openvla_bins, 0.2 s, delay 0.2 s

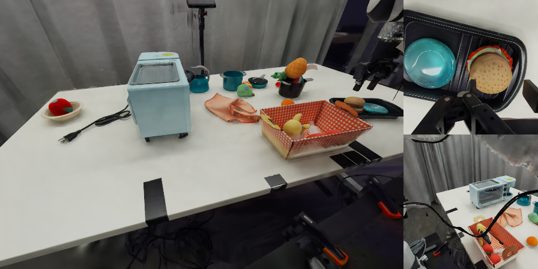R 637 -181 643, 1 79 61, -99 10 -10, 60. Camera 382, -2 -79 -61

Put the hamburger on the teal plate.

129 135 133 128 128 128 254
